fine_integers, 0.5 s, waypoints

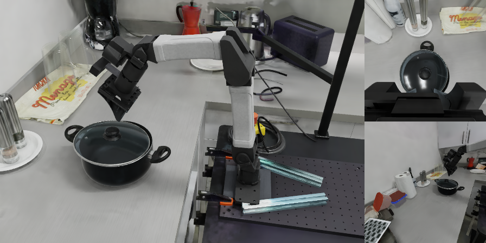R 399 -60 233, 53 -8 -84, -15 -99 0, 50. Camera 57 845 884, 14 -80 -58, -99 -17 0
39882,-5960,23255,29683,-2288,8650,5006

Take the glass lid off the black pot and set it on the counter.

43133,-6555,19555,29703,-2450,10504,7358
